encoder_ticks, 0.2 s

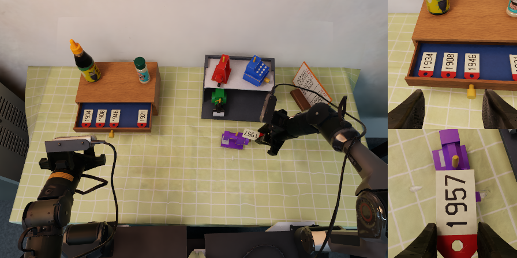R joints 1 89 -50 37 48 -91, 293 -175 120, 16 45 -88, 94 -33 0, 29. L joints 3 31 -28 -1 33 1, 215 316 246, 83 11 -55, 9 -99 -6, 41. Camera -13 19 861, 40 2 -91, 2 -100 -1
2060,3062,1476,2474,2599,1013,29,2086,2404,1730,2038,2427,2061,41

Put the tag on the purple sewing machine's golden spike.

2115,3086,1445,2467,2577,1069,0,2086,2404,1730,2038,2427,2061,42
